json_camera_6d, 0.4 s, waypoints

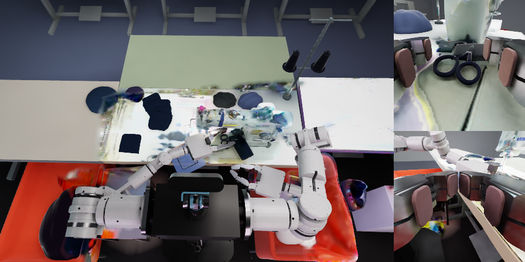R 195 223 1336, -91 -25 33, 38 -82 42, 17. L 208 38 1515, 92 -28 29, 39 80 -45, 100. Camera 1393, -1 -46 -89
{"right": {"position": [0.195, 0.223, 1.336], "rotation": [-0.163, -0.509, -0.845, 0.382, -0.822, 0.422], "gripper": 0.017}, "left": {"position": [0.208, 0.038, 1.515], "rotation": [0.112, -0.526, -0.843, 0.387, 0.804, -0.451], "gripper": 0.100}}

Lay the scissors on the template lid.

{"right": {"position": [0.195, 0.223, 1.336], "rotation": [-0.163, -0.510, -0.845, 0.382, -0.822, 0.422], "gripper": 0.017}, "left": {"position": [0.198, 0.047, 1.511], "rotation": [0.114, -0.516, -0.849, 0.358, 0.819, -0.449], "gripper": 0.100}}
